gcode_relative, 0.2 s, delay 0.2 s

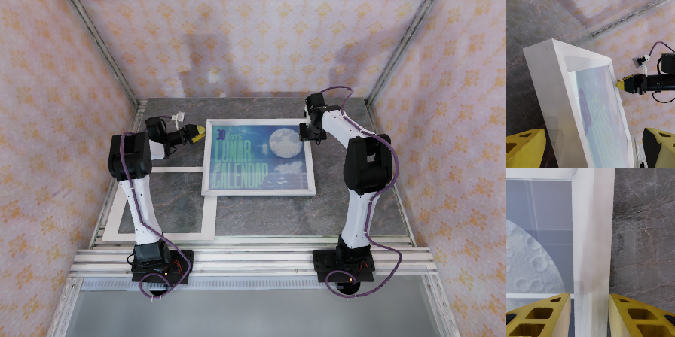R 475 -230 68, 33 0 -94, 0 -100 0, 23. L 501 214 78, 35 -93 -8, -39 -22 90, 66. Camera -112 3 852, 49 0 -87, 0 -100 0

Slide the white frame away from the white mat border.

T1 G91 G1 X3.2 Y-0.7 Z-11.0 A-0.1 B2.8 C0.6 S0.0
T2 G91 G1 X-4.0 Y3.2 Z16.5 A3.2 B2.6 C4.9 S67.2
